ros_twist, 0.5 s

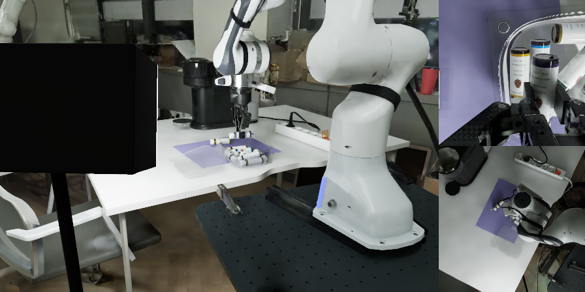R 543 24 81, -1 0 -100, -100 5 1, 24. Camera -562 512 444, 89 -33 -32, -35 -94 0

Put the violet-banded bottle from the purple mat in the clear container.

twist: {linear: {x: 0.001, y: 0.000, z: -0.041}, angular: {x: 0.00, y: -0.01, z: 0.00}}
gripper: {position: 0.000}
